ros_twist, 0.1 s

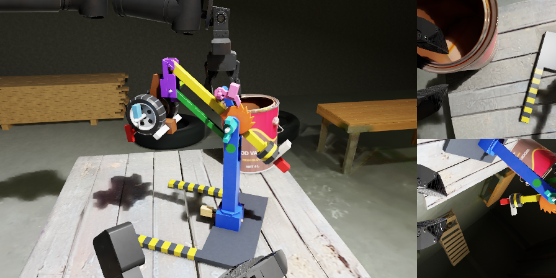R 567 -283 133, 80 59 -12, 48 -51 71, 33. L 617 263 173, 3 -2 -100, -98 22 -4, 50. Camera 424 -588 467, 16 90 -41, 99 -17 0

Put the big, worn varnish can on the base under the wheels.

right_twist: {linear: {x: 0.000, y: 0.000, z: 0.000}, angular: {x: 0.00, y: 0.00, z: 0.00}}
right_gripper: {position: 0.034}
left_twist: {linear: {x: 0.000, y: 0.000, z: 0.000}, angular: {x: 0.00, y: 0.00, z: 0.00}}
left_gripper: {position: 0.046}
